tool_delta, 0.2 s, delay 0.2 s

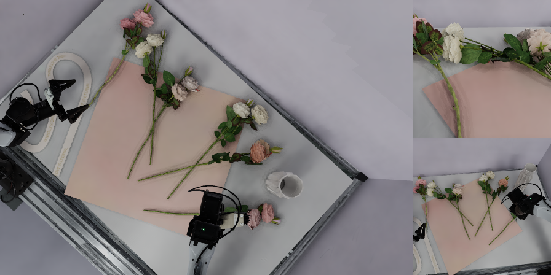R 36 1263 -148, 24 97 8, -1 -8 100, 40. L -421 1241 243, 85 24 46, 50 -12 -86, 95. Camera 1350, 0 100 8, 100 0 0

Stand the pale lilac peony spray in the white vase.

R515485531511507505499 L500500500
